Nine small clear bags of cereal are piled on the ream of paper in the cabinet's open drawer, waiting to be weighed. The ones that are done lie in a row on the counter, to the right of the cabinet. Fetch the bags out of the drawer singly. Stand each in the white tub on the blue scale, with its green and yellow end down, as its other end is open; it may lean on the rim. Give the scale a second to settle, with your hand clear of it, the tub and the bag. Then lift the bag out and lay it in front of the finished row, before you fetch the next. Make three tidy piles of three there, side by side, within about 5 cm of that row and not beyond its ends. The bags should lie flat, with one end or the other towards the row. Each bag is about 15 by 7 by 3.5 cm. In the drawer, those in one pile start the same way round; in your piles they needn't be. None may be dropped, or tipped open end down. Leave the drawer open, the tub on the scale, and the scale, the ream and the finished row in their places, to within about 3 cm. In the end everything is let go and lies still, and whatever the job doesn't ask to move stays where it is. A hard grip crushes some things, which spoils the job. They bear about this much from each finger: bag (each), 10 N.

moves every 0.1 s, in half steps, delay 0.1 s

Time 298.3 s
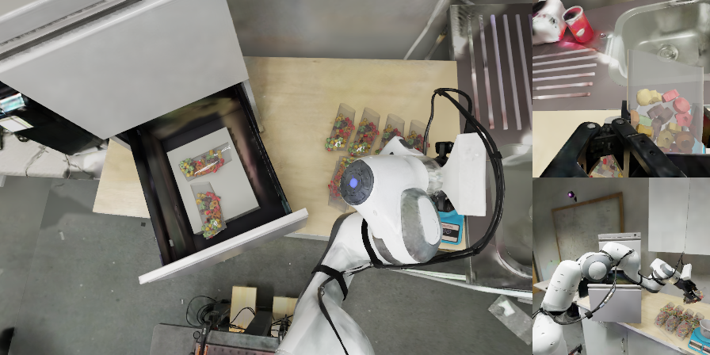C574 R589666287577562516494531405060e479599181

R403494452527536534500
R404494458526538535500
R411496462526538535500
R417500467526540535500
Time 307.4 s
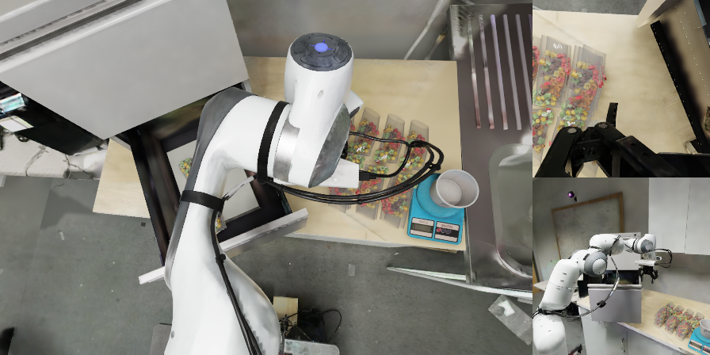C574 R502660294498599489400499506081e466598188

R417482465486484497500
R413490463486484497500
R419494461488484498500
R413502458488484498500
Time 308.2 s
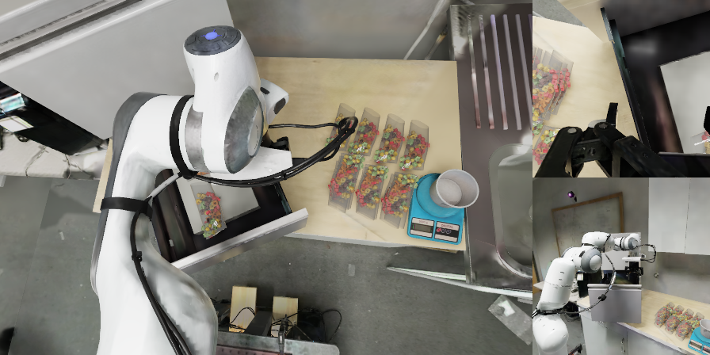C574 R477660290504598479400502490081e458595187

R424522452486486497500
R424530452486484497500
R425534451486484497500
R432534453488486498500
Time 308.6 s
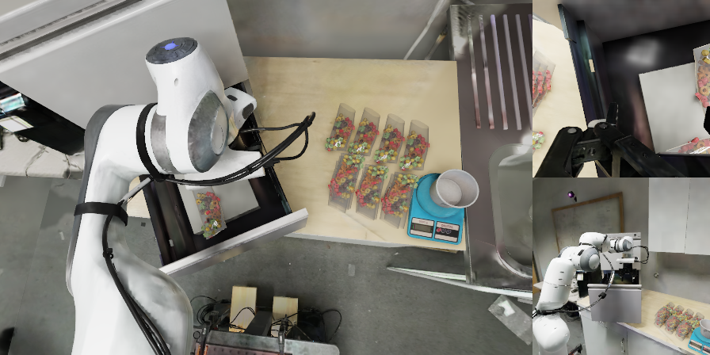C574 R465665288508596474402503483081e454595187

R432538453487486499500
R433544455487486499500
R440542459489486499500
R439550461489486499500
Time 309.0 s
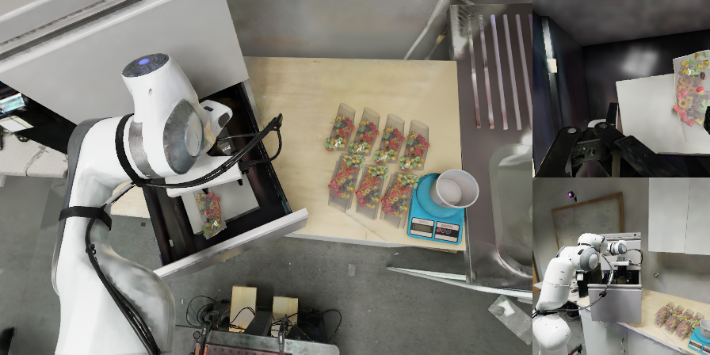C574 R454671284510594468403502476081e451595187

R438558467489486499500
R445558471491488500500
R446566474491488500500
R449568476491488500500
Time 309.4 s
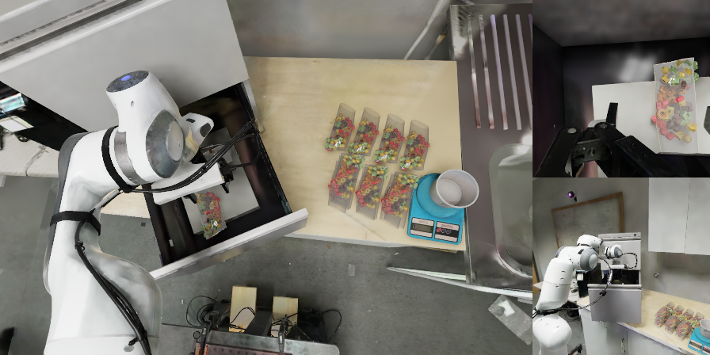C574 R445679280513592464405502470081e449595189

R453564478493490501500
R467546481495492502500
R479540484497494501500
R487536486
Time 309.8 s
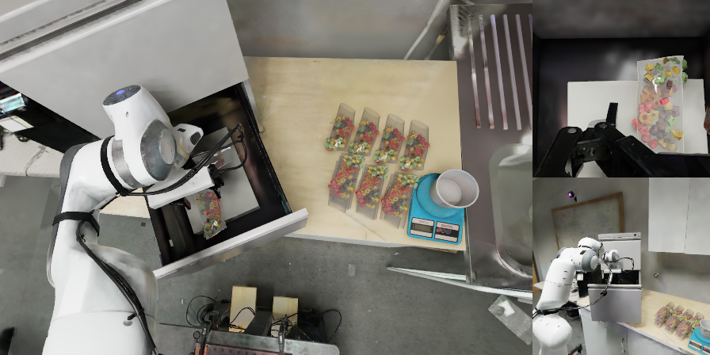C574 R439688279515591462406501466081e447597191

R491536488497498501500
R492534486
R491530488
R491526488
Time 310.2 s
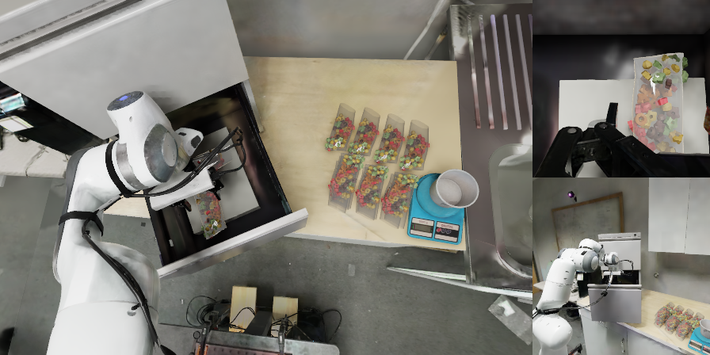C574 R438693278515591461406500466081e447598192

R491522488499496502500
R491522488
R492522489
R493518487
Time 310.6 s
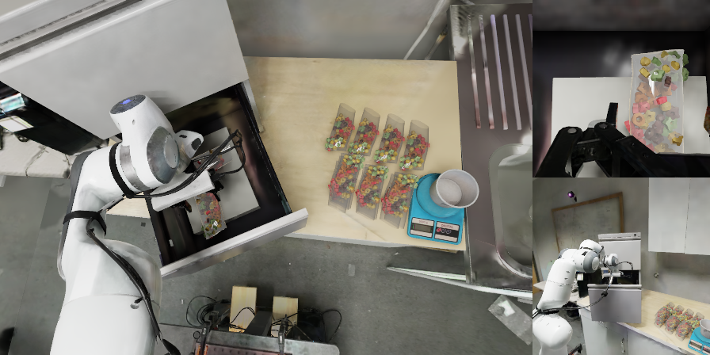C574 R437696278515591460406500465081e447599193

R495512488
R497506489
R497504489
R497502489
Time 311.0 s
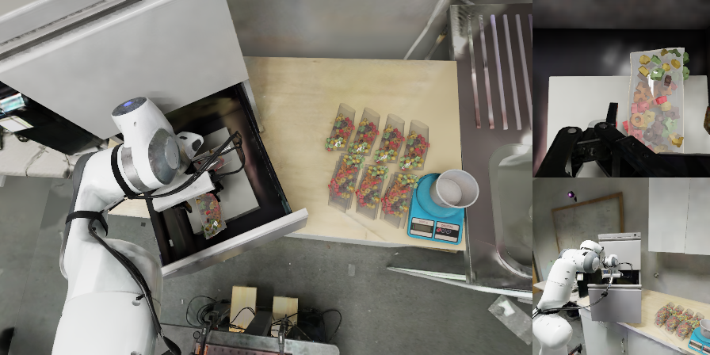C574 R437697278515591460406500465081e447599193

R497502489
R499502490
R500500491
R502496492
R501494494
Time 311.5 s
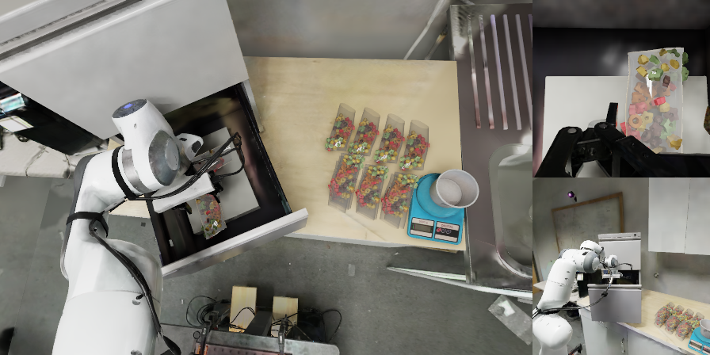C574 R436698277515590460407500464081e447599193

R503492495
R502494497
hold
hold
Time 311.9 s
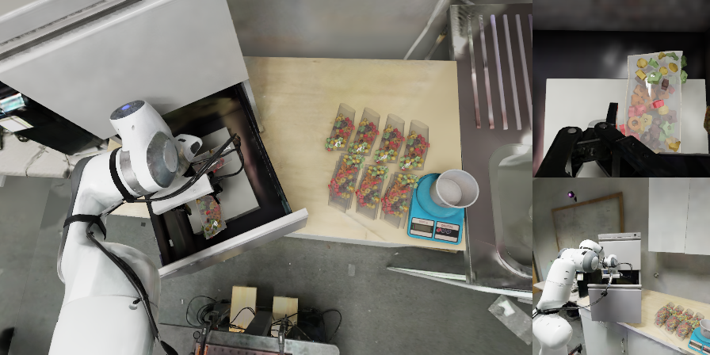C574 R436697277515591461407500464081e447598192

hold
hold
hold
hold
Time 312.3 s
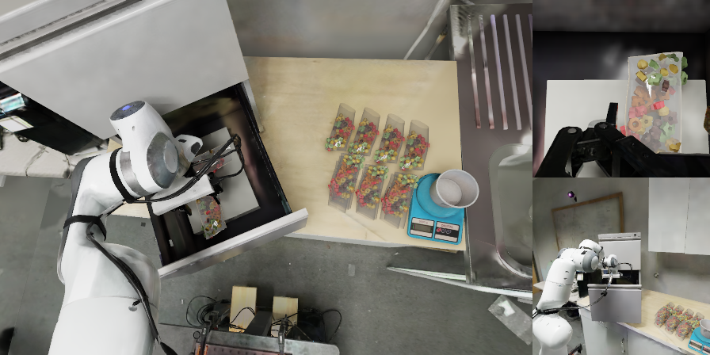C574 R437697276515591461407500464081e447598192

hold
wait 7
R496512503
R495522504500502500500
R494530506500504500500
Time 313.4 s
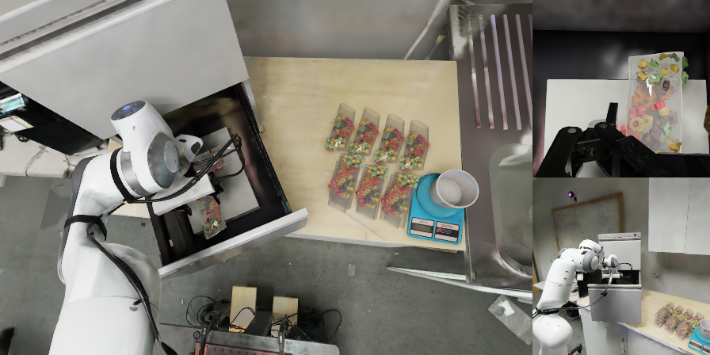C574 R437697277515591461407500464081e447598192

R494538506
R495544504
R497548501
R498546499499506497500
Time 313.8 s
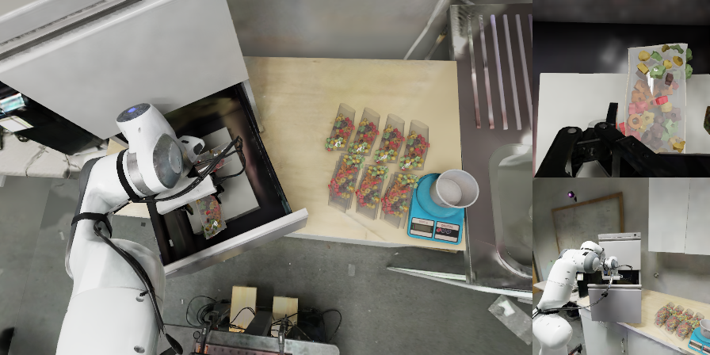C574 R436703278514591461407499464081e447600194

R501544498499506497500
R501538498500506496500
R501534498500506496500
R501528498500504496500
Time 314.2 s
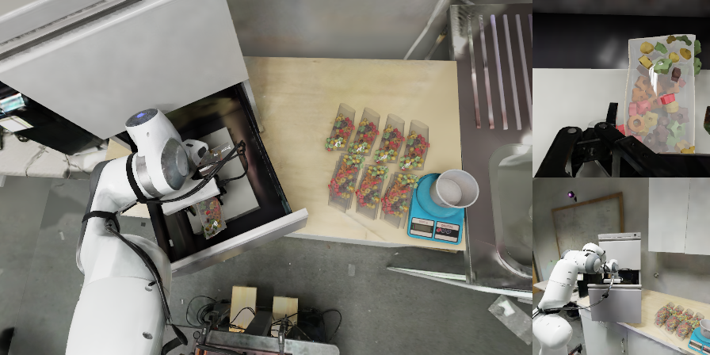C574 R436709277513591460407498464081e447601196

R500526500500504496500
R502520501500504496500
R503516499501504494500
R503510499501504494500
